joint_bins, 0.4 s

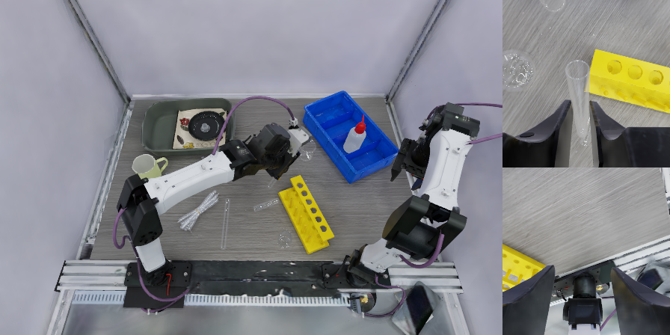R joints -28 89 92 -84 0 0, 229 -427 207, 14 -7 -99, -47 -89 0, 54. L joints -56 102 92 -33 -3 0, 282 -85 199, 46 -56 -69, -80 -60 -4, 15. Camera -171 -10 951, 51 3 -86, 1 -100 -2

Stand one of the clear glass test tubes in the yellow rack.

128 128 128 128 128 128 161 105 109 76 213 118 126 0
